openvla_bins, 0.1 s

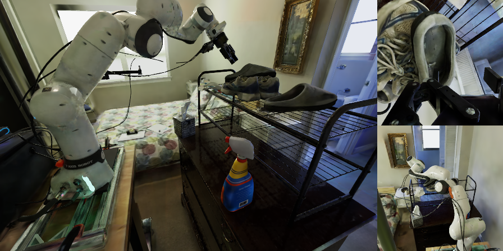R 264 -367 872, 61 78 15, 46 -50 73, 72. Camera 528, -5 -90 -43

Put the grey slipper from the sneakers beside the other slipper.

128 128 128 128 128 128 211
